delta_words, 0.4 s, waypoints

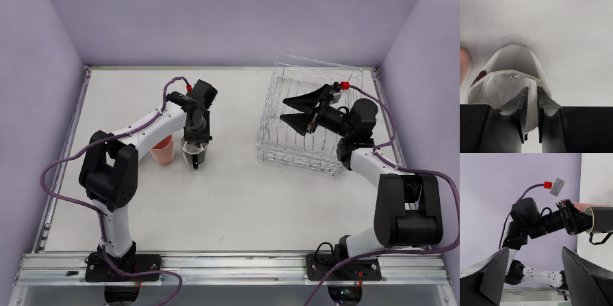R 157 696 526, -83 0 56, -1 100 -2, 63. L -84 868 521, 7 94 34, 100 -7 0, 11. Camera 968, 0 87 49, 100 -1 0

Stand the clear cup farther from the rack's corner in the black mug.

R right 0 tipaway 0 close 1 L left 13 up 74 near 8 tipaway 2 tipleft 1 close 1
